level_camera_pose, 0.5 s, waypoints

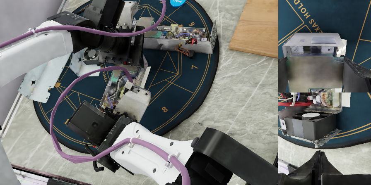R -277 640 256, -32 77 54, 79 54 -30, 0. L -237 648 481, 14 89 43, 95 0 -31, 68. Camera 701, -27 83 48, 95 31 0
R431660314468577554579554470000 L441662370514589543595500469068

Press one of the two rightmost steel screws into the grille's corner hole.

R431660316468577555579554470000 L441662370514589543595500468055
